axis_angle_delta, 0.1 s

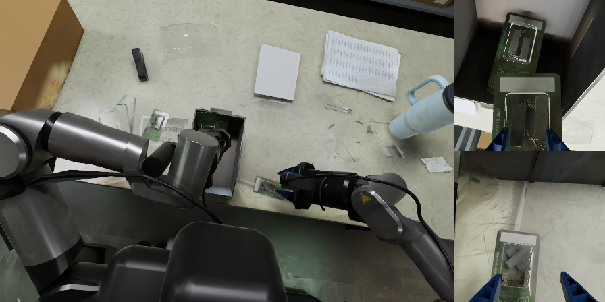R 300 -204 86, 13 53 -84, 99 1 16, 46. L 387 30 177, 55 -7 -83, -15 97 -18, 28. Camera 144 16 846, 28 -6 -96, 15 -98 11

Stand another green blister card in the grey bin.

right position: -1.0 -1.8 -3.9; rotation: 0.31 0.75 -0.59 11.6; gripper: 4.7
left position: 1.2 -2.1 -0.8; rotation: 0.74 -0.32 -0.59 10.8; gripper: 2.3
